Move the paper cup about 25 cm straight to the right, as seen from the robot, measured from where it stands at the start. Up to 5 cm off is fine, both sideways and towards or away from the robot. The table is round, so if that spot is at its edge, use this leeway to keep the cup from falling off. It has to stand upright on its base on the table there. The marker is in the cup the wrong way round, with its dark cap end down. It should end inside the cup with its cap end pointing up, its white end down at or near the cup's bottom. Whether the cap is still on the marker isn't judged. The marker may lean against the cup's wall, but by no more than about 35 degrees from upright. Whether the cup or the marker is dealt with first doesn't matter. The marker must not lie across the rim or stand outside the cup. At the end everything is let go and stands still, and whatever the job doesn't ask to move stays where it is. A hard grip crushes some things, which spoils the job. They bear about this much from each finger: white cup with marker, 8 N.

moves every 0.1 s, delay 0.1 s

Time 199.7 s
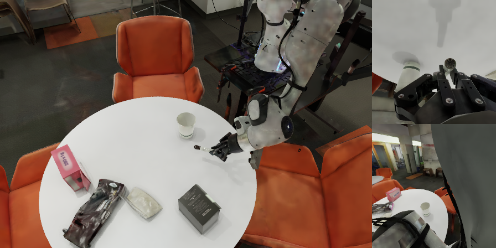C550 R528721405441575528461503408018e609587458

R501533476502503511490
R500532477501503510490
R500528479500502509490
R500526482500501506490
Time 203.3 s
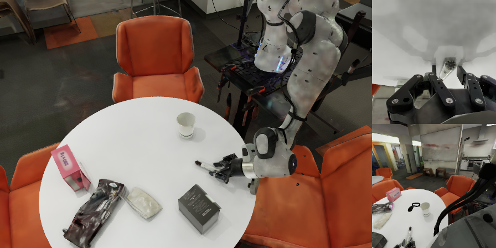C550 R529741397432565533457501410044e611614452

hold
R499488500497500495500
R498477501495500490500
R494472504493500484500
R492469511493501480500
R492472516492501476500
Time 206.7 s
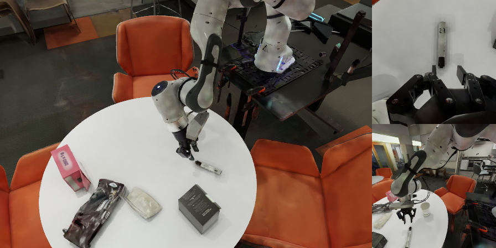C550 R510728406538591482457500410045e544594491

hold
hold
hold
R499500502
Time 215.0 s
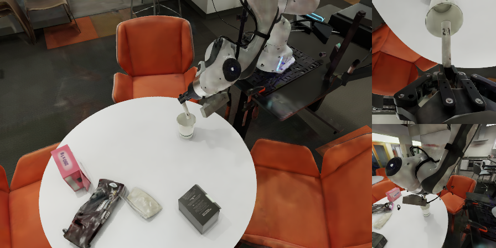C550 R496689452456578545428499430017e586557486

R498493502
R498493502
R498494501
R498495500
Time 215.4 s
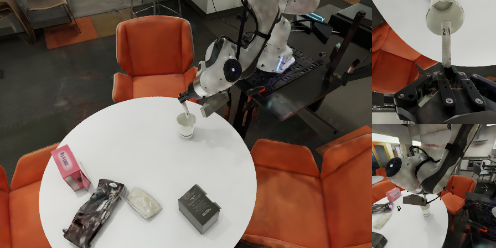C550 R496689453455577546428500430017e586557485

R498497499
R498498499
R499498499
R499499499
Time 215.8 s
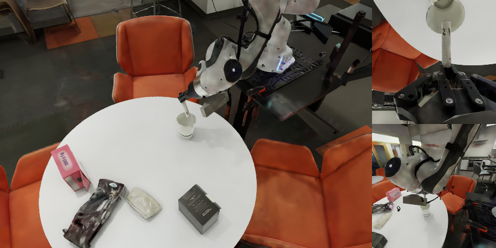C550 R496688453455576547428500431017e587557485

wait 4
R501515500502500501490
R501530500505500504490
R501541499506500505490
R500549496506500507490
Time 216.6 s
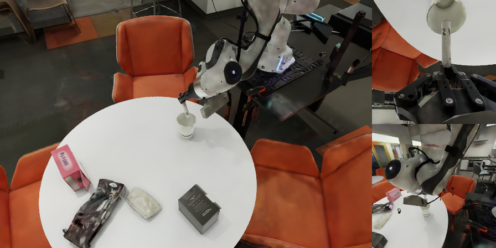C550 R496691454454575548428501430017e587559483

R499550494505500507490
R498546492503500506490
R497534492501500505490
R496529492499500504490
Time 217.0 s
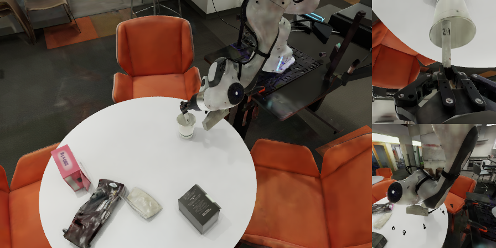C550 R498703454451569553428503431017e586568474

R497525492498500503490
R498524493
R499524493
R500523493497500501490
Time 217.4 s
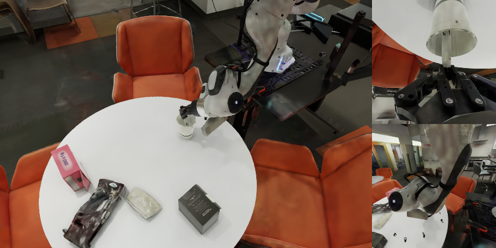C550 R497709453450567555428502431017e586573470

R500520493497500500490
R500519494497500500490
R501519494496500500490
R501520495496500500490
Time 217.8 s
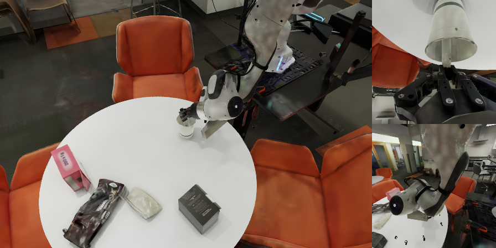C550 R497711453449566555428503431017e586576468

R501519495496500500490
R501517495496500500490
R501514495496501500490
R502512495496501500490
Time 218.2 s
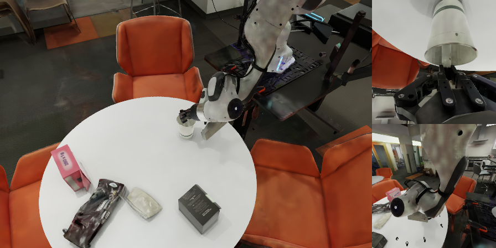C550 R496713453449566555428503430017e585577467

R502511495496501500490
R502511495496501499490
R502510496497500499490
R500507498
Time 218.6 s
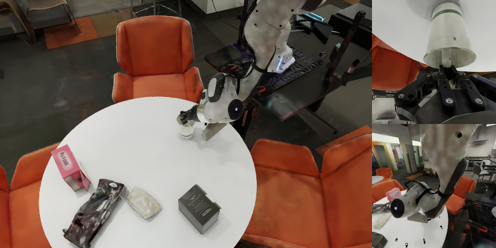C550 R497715452449567554428501431017e585578467

R499504500
hold
hold
hold
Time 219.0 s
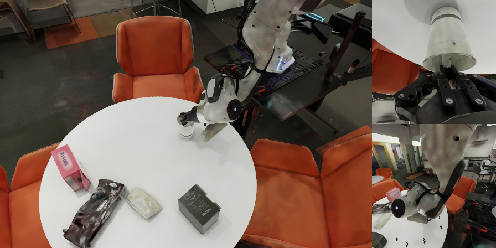C550 R497716452450568553428501431017e584579467

hold
hold
hold
hold
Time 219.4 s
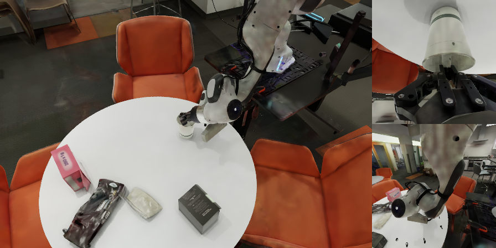C550 R497716452449568553428501430017e584579467

R500499500500500500515
R501499501500500500515
R501499501500500500515
R501499501500500500508
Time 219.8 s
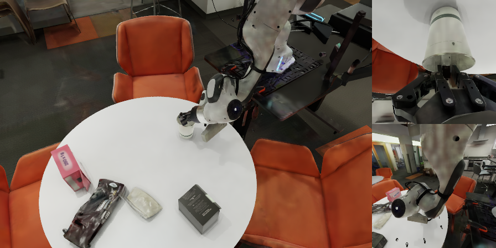C550 R497716452449568553428501430032e584579467

hold
hold
hold
hold
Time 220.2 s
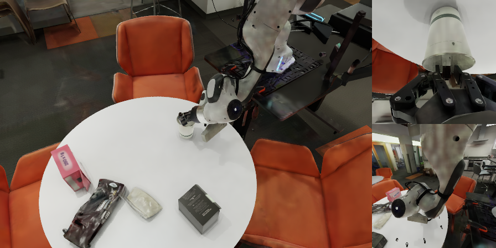C550 R497716452449568553428501430032e584578467

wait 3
R508489493
R516479485
R526477476499501500525
R534477471500501499525
R531483479500502499523
R532495480500503498514
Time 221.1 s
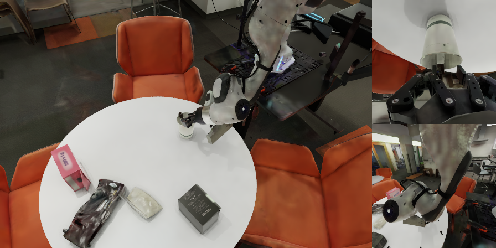C550 R502711444448569550430499429048e587576468

R532505480500504497506
R526508485501504497500
R520520487500503497500
R514532489500503497500
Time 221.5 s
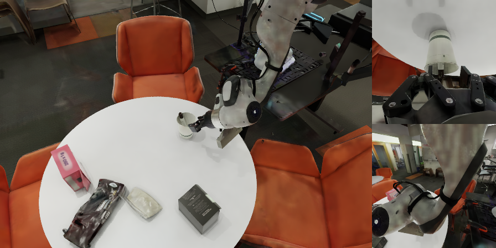C550 R510712437449571549430499429057e590575467

R509535492500503497500
R504545495499503497500
R499549496498503497500
R496550498498503497500
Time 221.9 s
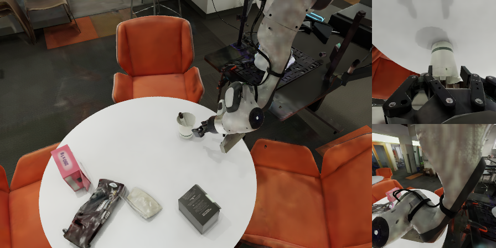C550 R514719436451572549430500429057e590579465

R495540498499503498500
R494535499499503498500
R494530499499502498500
R494527500499502498500
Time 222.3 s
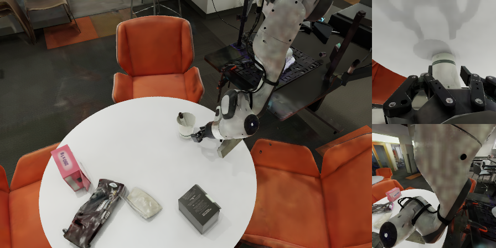C550 R512729437452573548429500429057e587586462

R494524500499502498500
R495522500499502499500
R495519499
R495518499
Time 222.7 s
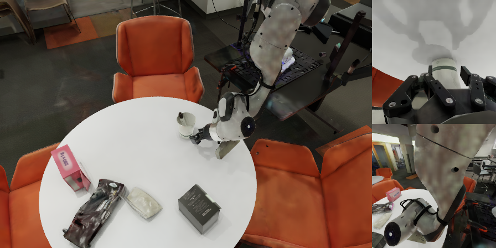C550 R511734439452573548429500429057e586589461

R495517500
R494517500
R494516501
R494514500
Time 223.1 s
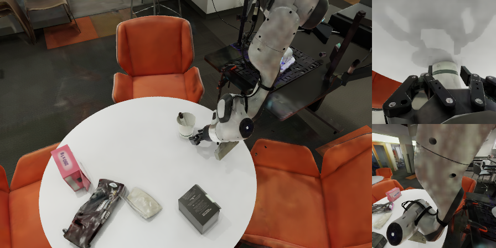C550 R511736439452574548429500430057e586591460

R495511499
R495509497
R496508497
R496508497
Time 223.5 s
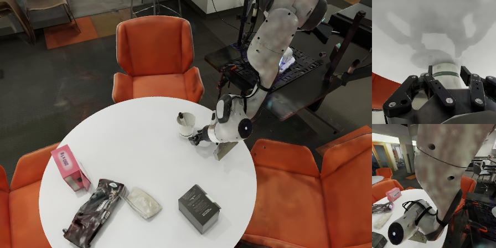C550 R510737440453574548429500430057e585592460

R496508498
R497508499
R498506499
R498504499
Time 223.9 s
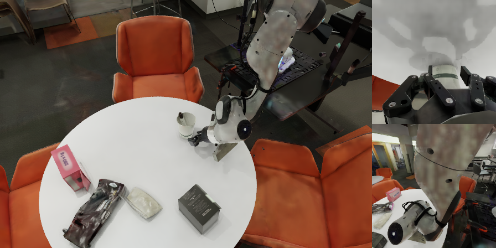C550 R510739439453574548428500431057e585593460

hold
hold
R500498500
R501498501
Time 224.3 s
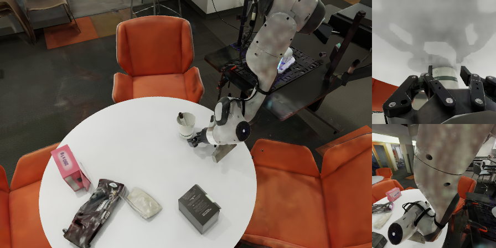C550 R509740439453574548428499431057e585595459

R501498501
R502498501
R502498501
R502498501
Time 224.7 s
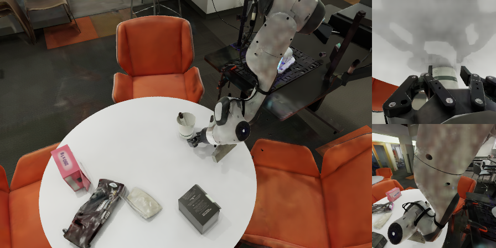C550 R509739439453574548428500430057e585594459

R502498501
R502498501
R502498501
R502498501
R501498501
R501498501
R501498501
R501498502
R495498508
R488498513
R482498519
R478499523
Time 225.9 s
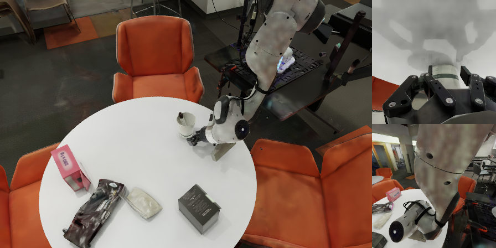C550 R508739441453574549428500431057e584594460

R476499526
R475500528
R473500531
R472500532
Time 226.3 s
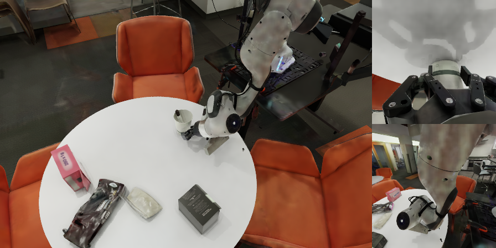C550 R501738449454574549427500432057e582593461

R470500534
R469500536
R468501536
R468501537
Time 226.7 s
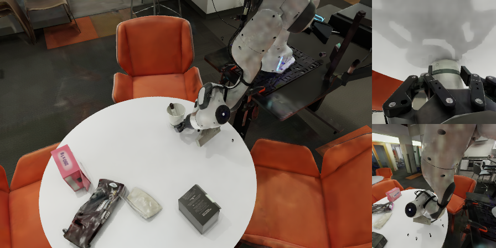C550 R491738461454574549427500432058e578593463

R477502525
R476504525
R475505527
R480505520
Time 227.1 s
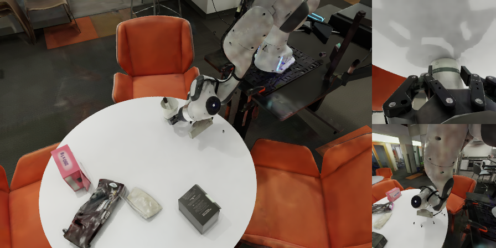C550 R485737469454574549427500432058e574593465

R476506525
R472507528
R469508531
R467509534
